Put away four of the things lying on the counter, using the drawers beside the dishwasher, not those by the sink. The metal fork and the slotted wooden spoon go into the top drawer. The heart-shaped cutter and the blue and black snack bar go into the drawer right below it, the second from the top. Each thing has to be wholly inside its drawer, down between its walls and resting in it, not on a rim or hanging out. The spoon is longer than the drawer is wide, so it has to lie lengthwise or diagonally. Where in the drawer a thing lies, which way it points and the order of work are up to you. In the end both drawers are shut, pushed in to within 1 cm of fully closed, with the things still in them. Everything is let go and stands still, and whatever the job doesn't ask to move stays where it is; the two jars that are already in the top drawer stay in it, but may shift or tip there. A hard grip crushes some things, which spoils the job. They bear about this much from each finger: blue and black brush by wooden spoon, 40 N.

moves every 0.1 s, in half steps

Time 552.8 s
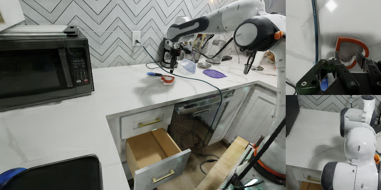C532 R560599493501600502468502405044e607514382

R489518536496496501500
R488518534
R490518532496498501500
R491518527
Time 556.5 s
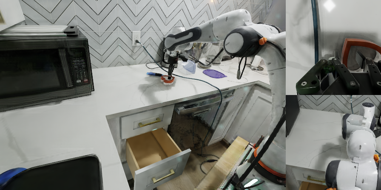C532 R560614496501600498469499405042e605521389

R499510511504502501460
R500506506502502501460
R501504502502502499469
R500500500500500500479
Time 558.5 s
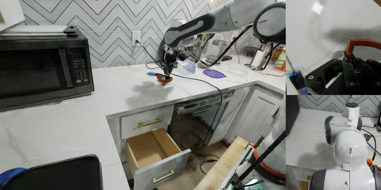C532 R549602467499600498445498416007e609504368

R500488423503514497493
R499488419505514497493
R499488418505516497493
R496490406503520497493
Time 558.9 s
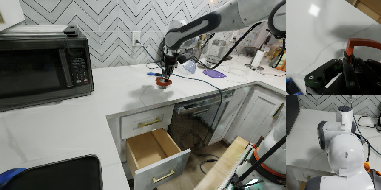C532 R545602454499600498438498421007e611499360

R499488426503516497493
R498486424503516497493
R498486422505518497493
R495488412505520497493
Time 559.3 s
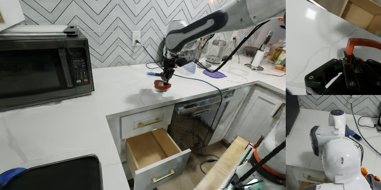C532 R542602442499600498432498426007e613496354

R498488430505514497493
R497488426503514497493
R496488424503518497493
R494488415504520499493
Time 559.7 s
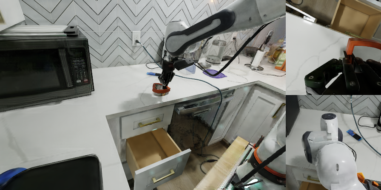C532 R539602431500600498427498432007e616494349

R496488433506516498493
R495488429506516498493
R494488425504518499493
R490488416504520499493
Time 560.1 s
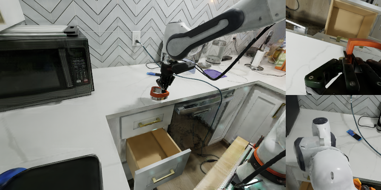C532 R537602419500600498422499437007e618493343

R495488435504516499493
R492486432504516499493
R491488428504518499493
R488488416504520501493
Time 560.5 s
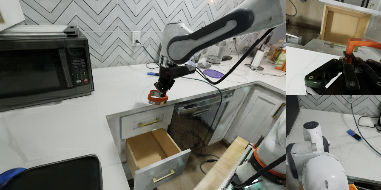C532 R534603408501600499418500443007e620492339

R491488434502516501493
R492488432502516501493
R493486436502516501493
R491488434501516502493
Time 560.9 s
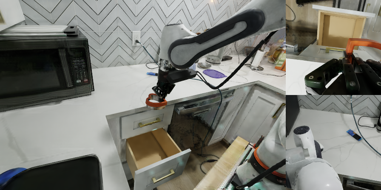C532 R532603398501600500414501449007e622491335

R490488439501516502493
R490488449501514502493
R493486458499512504493
R493486465499510504493
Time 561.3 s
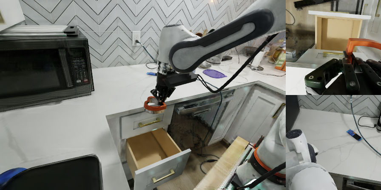C532 R530603391502600501412502453007e624491332

R494488469499510504493
R494488471499510502493
R495488472499508502493
R495488472497508503493
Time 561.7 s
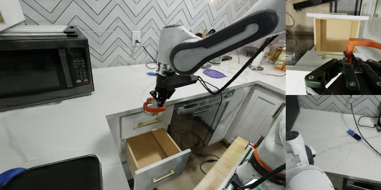C532 R529603388502600501411502455007e624491331

R495488472497508503493
R496486478497508503493
R497486482499506502493
R498486486499504502493
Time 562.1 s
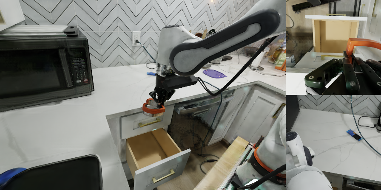C532 R528603386502600501410502457007e624491331

R501486489
R501486489
R502486491
R502488491
R502492493
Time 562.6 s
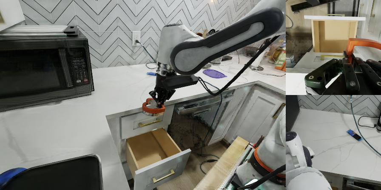C532 R528602385500600501410501457007e625491330

R503496497
R504500499
hold
hold
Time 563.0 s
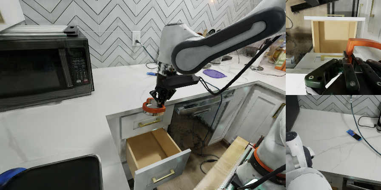C532 R529601385500600500409500458007e626491329

hold
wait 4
R499530502
R499560502
R497564503
